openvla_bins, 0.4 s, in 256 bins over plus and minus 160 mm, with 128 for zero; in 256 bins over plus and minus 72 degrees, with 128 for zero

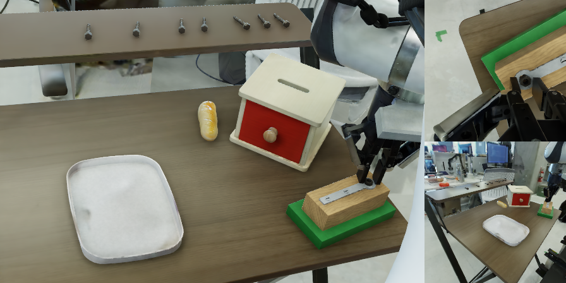R 247 52 979, -14 77 63, -99 -8 -12, 23. Camera 690, 15 -76 -63

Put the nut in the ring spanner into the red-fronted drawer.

127 128 127 128 128 128 0
